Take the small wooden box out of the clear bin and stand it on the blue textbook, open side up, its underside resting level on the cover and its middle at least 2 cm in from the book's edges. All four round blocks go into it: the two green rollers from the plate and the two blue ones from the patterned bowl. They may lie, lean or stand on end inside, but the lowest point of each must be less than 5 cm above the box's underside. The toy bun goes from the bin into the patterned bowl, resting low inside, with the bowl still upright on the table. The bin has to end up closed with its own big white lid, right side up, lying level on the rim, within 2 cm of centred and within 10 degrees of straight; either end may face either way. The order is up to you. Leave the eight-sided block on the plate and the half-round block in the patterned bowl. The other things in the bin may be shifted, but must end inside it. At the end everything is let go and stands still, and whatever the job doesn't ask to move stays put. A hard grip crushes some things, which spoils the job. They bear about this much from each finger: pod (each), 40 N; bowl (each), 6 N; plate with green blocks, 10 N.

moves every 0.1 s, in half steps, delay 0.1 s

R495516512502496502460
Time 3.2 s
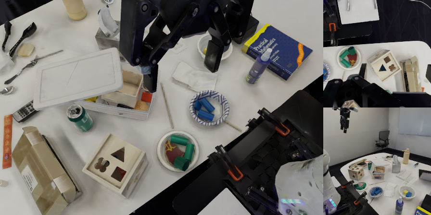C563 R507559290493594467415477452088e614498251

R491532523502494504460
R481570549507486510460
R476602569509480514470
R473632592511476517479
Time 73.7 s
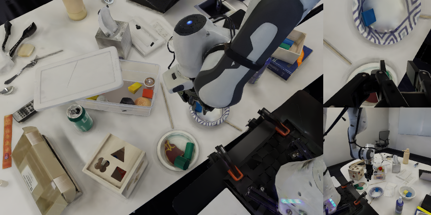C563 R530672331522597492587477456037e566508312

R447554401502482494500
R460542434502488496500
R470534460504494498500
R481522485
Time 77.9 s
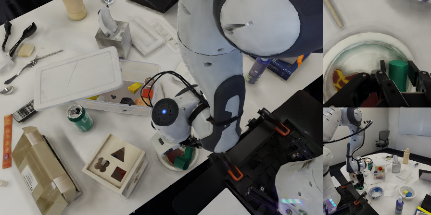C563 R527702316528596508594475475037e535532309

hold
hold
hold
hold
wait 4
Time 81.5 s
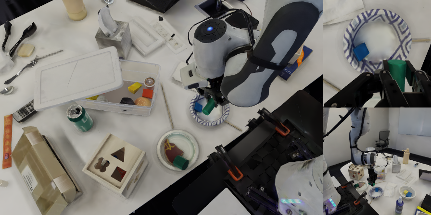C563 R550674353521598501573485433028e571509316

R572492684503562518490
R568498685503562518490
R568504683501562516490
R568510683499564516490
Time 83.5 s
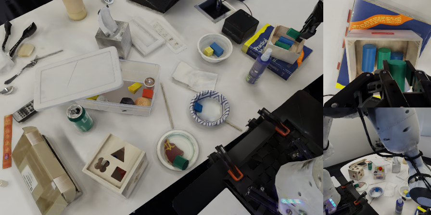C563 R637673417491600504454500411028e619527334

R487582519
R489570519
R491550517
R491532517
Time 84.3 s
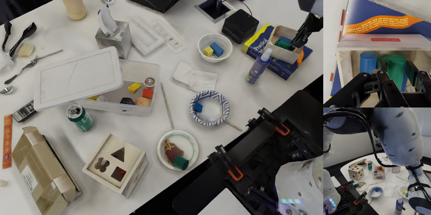C563 R636682418491599504454500411037e621534339

R490518507
R494514504
R498508504
hold
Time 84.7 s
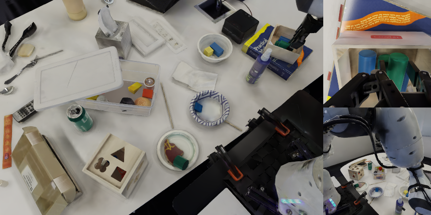C563 R635684419489599504454499411037e622535339

hold
R500496500
hold
hold
hold
R500498498
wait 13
R502478496
R504458496
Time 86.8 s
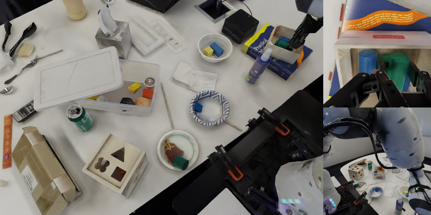C563 R635684420489599505454499411037e622535339

R504428494
R501406488
R485406483496498502513
R467414478494496502513
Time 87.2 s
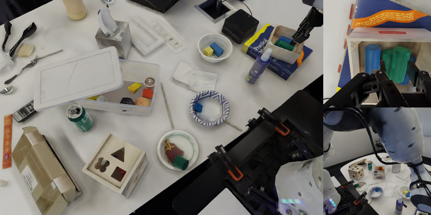C563 R636674421490599507454502411040e620530336

R428436472492490500510
R396454470492486500500
R356462466490480499500
R332460463490478499500
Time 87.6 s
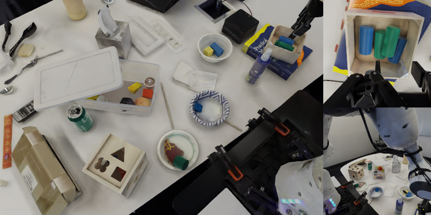C563 R624666420487599505461500408050e615522332

R318458460490474497500
R317454456490474495500
R323458448490472493500
R329462441490472493500
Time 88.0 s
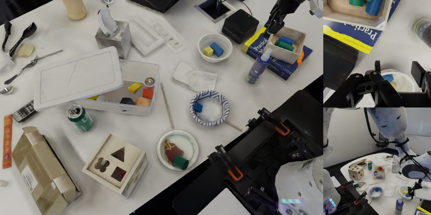C563 R593660416486599500475497403050e605517330

R332472433492470492500
R336480427492470492500
R339490419492470492500
R343496414492470492500
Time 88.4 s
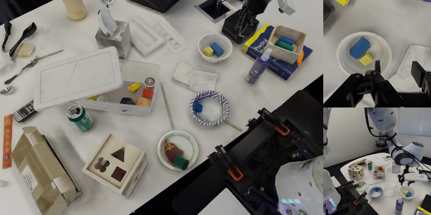C563 R564657406487599495492494400050e595513327

R345500410492470492500
R347504410492470492500
R349506410494468492500
R349508412494468492500
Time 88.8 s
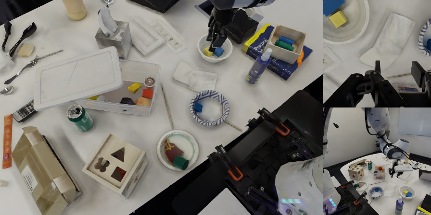C563 R538658392488599490510491401050e586512325

R347516414494470492500
R345526418494474492500
R342540422496476494500
R338550431496478494500
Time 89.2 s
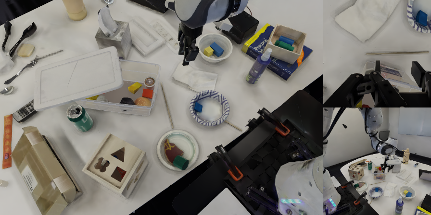C563 R513659377491599486526488404050e576514324

R345560440496482494500
R353566448496486494500
R374566463498492494500
R394562472498494494500
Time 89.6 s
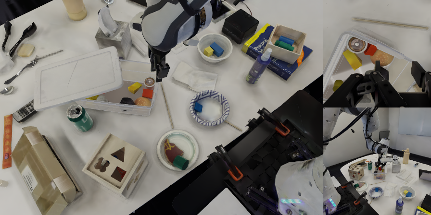C563 R491666364493598483536487408050e565520326

R423552488500496494500
R444544499500498494500
R469532512502500494500
R485524519502502492500
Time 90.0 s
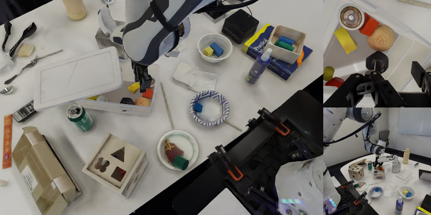C563 R481671359492598481539486409050e559525328

R495518520502502492500
R499514518502502492500
R499514516502502492500
R501514514502502492500
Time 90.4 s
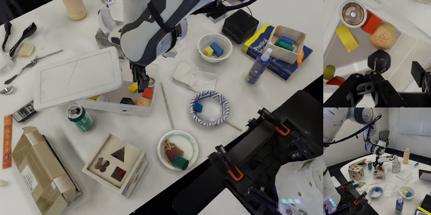C563 R480671360493598481538485409050e558527329

R499514512502502494500
R496512506
R496506502
R498502500
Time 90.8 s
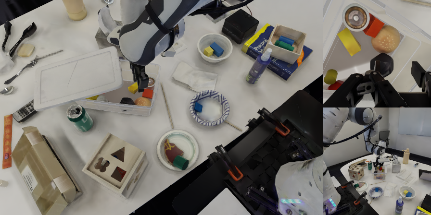C563 R480673362495598482537485408050e557528329

hold
R502496500
R504496500
R504498500
R504498500
R504498500
R502496498
R502496498
R502496498
R502496498
R502496498
R502496498
R502496498
R502496498
R502498498
R504498498
R504500496
R504500496
hold
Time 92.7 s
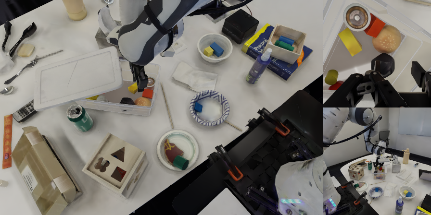C563 R480673362495598482537485408050e556529329

hold
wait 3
R498520502
R496540502498500500500
R496566502
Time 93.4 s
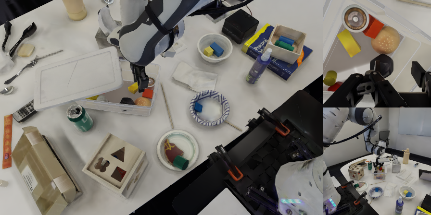C563 R481673361496598482537485408050e556529329

R494590504496500498500
R489598511
R481596517
R477586519
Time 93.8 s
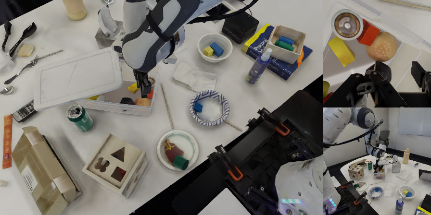C563 R483683360497598479536481409050e555534332

R477578519
R477572517504496502525
R479568517504496502525
R481564513504496502522
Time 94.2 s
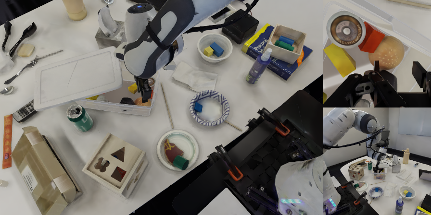C563 R482690360497598478536481409062e553540335

R483562511504498502513
R486560509
R488558509
R488556509504496502500
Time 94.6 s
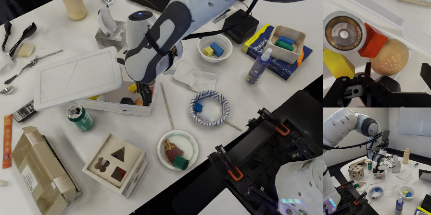C563 R482696359497597478536480409075e552544336

R489556511506496502500
R487554513506496502500
R487552513
R489544513
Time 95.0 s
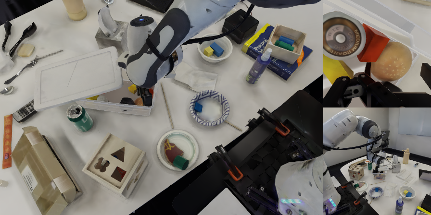C563 R482700358496598478536481409075e551547336

R489538513
R489532515
R491528515
R491528515
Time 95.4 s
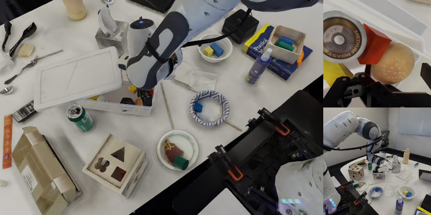C563 R482701359496598478536481409075e550549336

R491528513
R491524511
R490518507
R494510504
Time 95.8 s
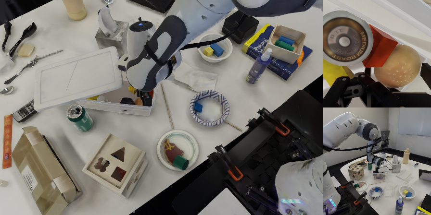C563 R481704360497598480537483409075e549551336

R496504502
hold
hold
R504502500
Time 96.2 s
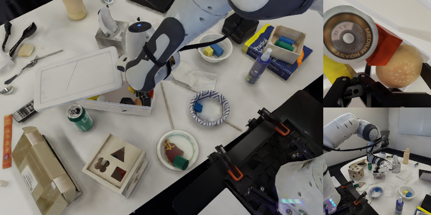C563 R480704360496598480538483409075e548552336

R498502500
R492502502500502500500
R482502505500504502500
R476502507502504504500
R473502513504508506500
R471500518506510508500
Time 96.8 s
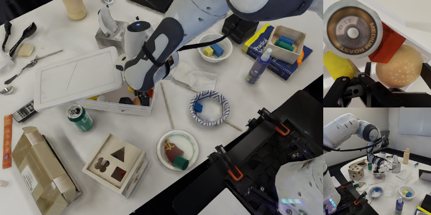C563 R478704362495598482538485409075e548552336

R473500519507514510500
R477500521509516512500
R481500519509516512500
R487500517507516512500
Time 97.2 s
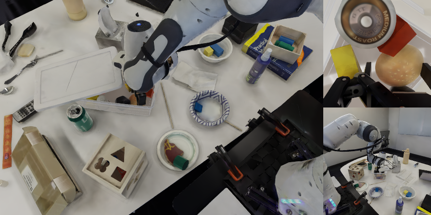C563 R474703366489598487535491407075e547553336

R494502508504514508500
R502502500500512504500
R506504496498510502500
R508504494498508500500
